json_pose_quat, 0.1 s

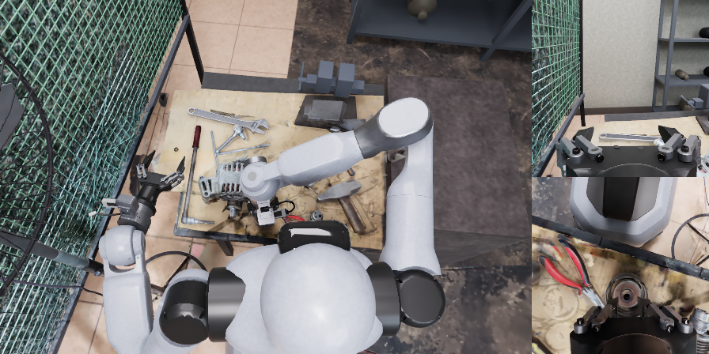R 283 67 57, 0 0 -100, -18 98 0, 28. L 420 328 237, 93 -26 -26, -26 -97 3, 90. Camera -37 57 1161, 38 0 -93, -4 -100 -1
{"right": {"position": [0.283, 0.067, 0.057], "rotation": [0.001, 0.089, -0.996, 0.000], "gripper": 0.028}, "left": {"position": [0.420, 0.328, 0.237], "rotation": [0.091, 0.789, -0.095, 0.600], "gripper": 0.090}}

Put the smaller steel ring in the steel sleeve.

{"right": {"position": [0.284, 0.067, 0.071], "rotation": [0.000, 0.091, -0.996, -0.001], "gripper": 0.027}}
